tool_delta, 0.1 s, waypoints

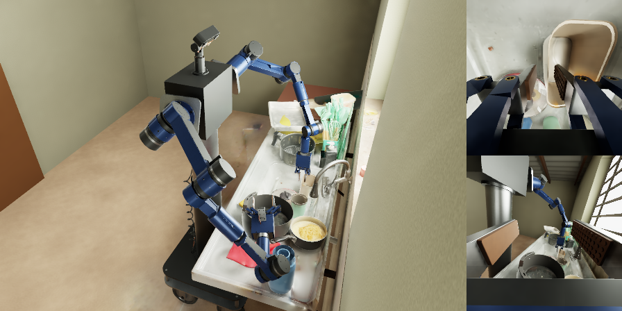R 120 933 1064, 7 -15 99, 98 -17 -9, 72. L 412 1303 1657, 4 100 -1, 94 -4 -34, 27. Base. Camera 1397, 0 56 83, 100 0 0

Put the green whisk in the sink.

R500500500500501500503 L499497493500500500501 B500500500
